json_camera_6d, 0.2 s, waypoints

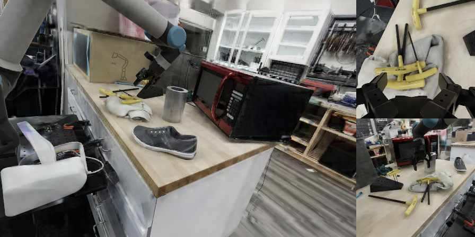R -196 -170 903, -70 65 30, 42 3 91, 85. Camera 325, 19 -91 -37
{"arm": {"position": [-0.196, -0.170, 0.903], "rotation": [-0.583, -0.758, 0.291, 0.418, 0.027, 0.908], "gripper": 0.085}}

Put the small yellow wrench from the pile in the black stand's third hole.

{"arm": {"position": [-0.199, -0.144, 0.926], "rotation": [-0.577, -0.813, 0.077, 0.221, -0.065, 0.973], "gripper": 0.085}}
